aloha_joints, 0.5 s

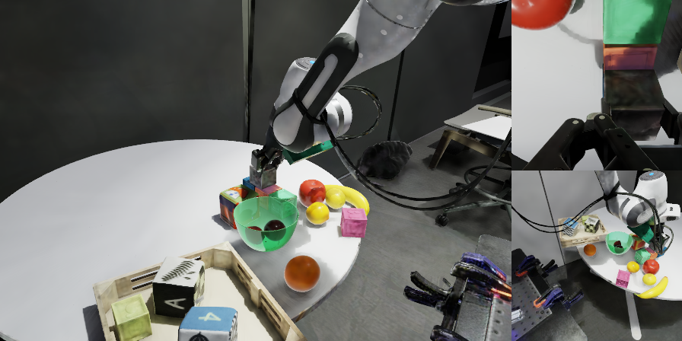R joints -16 48 -2 -101 -1 174 2, 721 -233 101, 41 -15 -90, 32 95 -2, 50. Camera 211 578 566, 50 -75 -44, -83 -56 0
[-0.285, 0.831, -0.027, -1.758, -0.009, 3.038, 0.035, 0.56]

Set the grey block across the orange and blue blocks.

[-0.284, 0.830, -0.029, -1.760, -0.009, 3.045, 0.036, 0.74]
